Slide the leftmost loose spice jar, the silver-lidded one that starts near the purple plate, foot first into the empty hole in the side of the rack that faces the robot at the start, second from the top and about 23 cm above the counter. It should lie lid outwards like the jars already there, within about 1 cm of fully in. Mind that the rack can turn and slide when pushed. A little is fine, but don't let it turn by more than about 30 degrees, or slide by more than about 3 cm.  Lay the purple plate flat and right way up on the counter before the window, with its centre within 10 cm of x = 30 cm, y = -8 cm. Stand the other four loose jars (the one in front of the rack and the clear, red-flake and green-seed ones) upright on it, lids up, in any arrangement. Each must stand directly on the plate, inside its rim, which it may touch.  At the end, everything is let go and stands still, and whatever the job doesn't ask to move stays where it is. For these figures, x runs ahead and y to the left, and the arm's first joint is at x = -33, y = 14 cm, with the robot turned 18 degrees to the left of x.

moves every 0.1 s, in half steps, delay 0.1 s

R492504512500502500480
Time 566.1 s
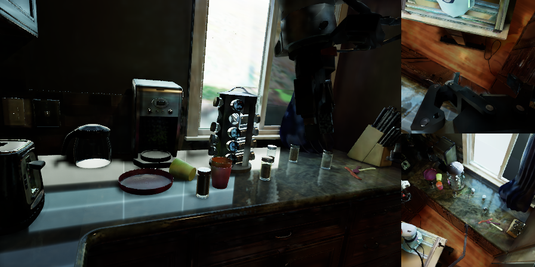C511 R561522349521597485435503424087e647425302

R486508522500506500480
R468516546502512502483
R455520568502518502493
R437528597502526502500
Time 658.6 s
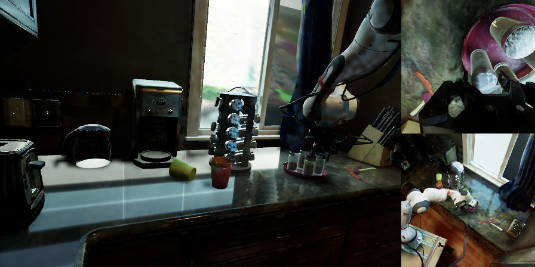C511 R642572496512597523410500543060e622449381

R496396478
R492378460
R483384436494500500500
R473402414494500500500
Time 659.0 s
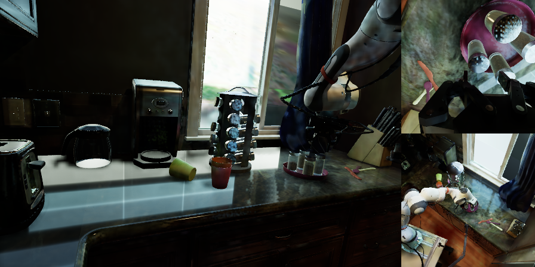C511 R641559498512596526410500543060e623444377

R471430408494502502500
R475454408492502502500
R483472424492502500500
R493480436494500500500
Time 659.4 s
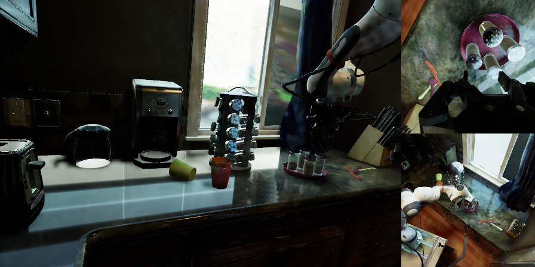C511 R637549491511596526410499543060e623437368

R498488452
R502490460
R502492468
R502492472
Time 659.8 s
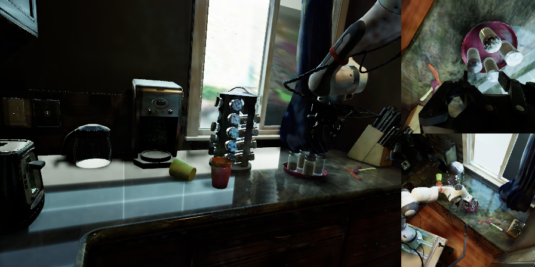C511 R636548487511596525410499543060e624435365

R502492472
R502492474
R502492476
R500492480
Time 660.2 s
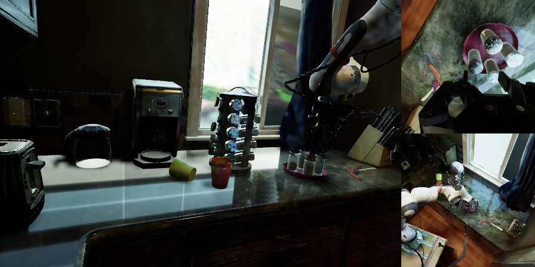C511 R636548486511596524410500543060e624434364

R500494488
R500498494
hold
R500504504
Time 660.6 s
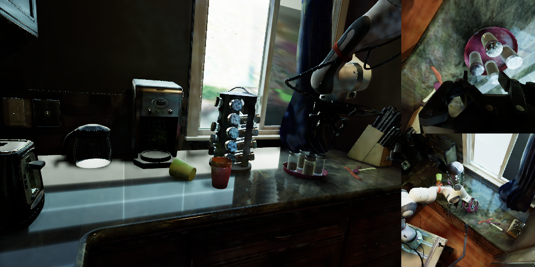C511 R636546483511597523410500543060e624433362

R500504504
R500502506
R500502506
R500502506
R500502506
R500502506
R500502506
R500502506
R500502506
R500502506
R500502506
R500502504
hold
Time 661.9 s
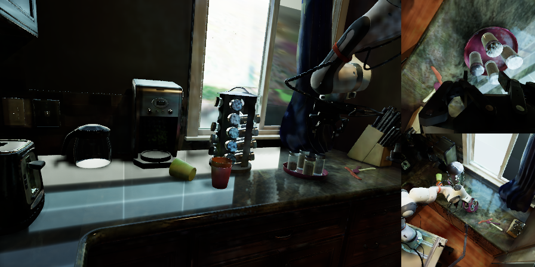C511 R636547483511597523410500543060e624433362

hold
hold
hold
hold
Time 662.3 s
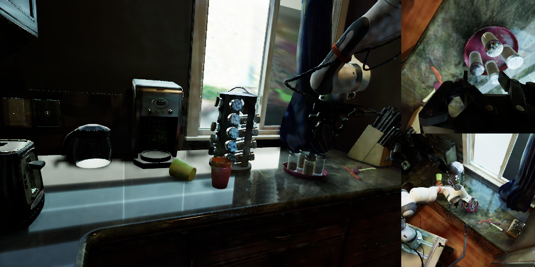C511 R636547484511597523410500543060e624433362

done
